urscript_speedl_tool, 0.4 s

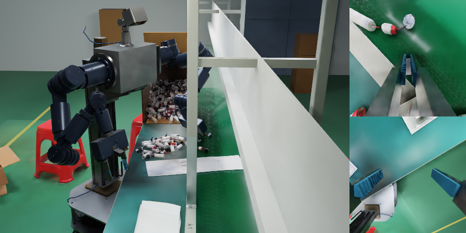R -233 736 1351, 24 96 -15, -55 1 -84, 91. L 146 827 1918, 40 84 36, 67 0 -74, 8. Camera 842, 0 34 94, 100 0 0

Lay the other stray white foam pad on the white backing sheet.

speedl(in_tool([0.000, 0.000, 0.000, 0.00, 0.00, 0.00]), a=5) # right
rq_move(1) # right
speedl(in_tool([0.026, 0.083, -0.140, 0.01, 0.01, 0.00]), a=5) # left
rq_move(244) # left
